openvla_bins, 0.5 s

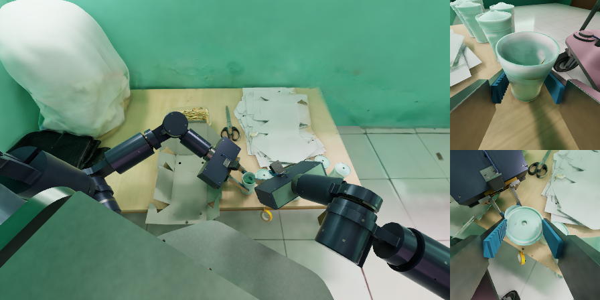R 120 82 641, -34 1 94, 86 -41 31, 46. L 78 112 728, 77 60 21, -43 74 -52, 42. Base. Head 28 55. Camera 700, 0 -57 -82

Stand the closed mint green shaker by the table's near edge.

98 129 160 130 129 126 8 128 128 128 128 128 128 0 128 128 128 128 128
